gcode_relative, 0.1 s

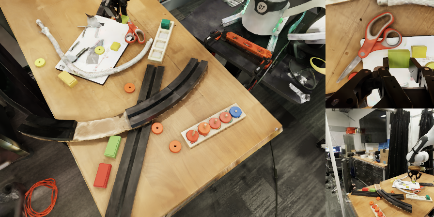R 459 -312 113, -1 2 -100, 93 37 0, 31. Camera 800 242 635, -32 -33 -89, -71 70 0

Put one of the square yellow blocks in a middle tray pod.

G91 G1 X-6.9 Y12.8 Z-0.9 A0.0 B0.1 C1.1 S0.0
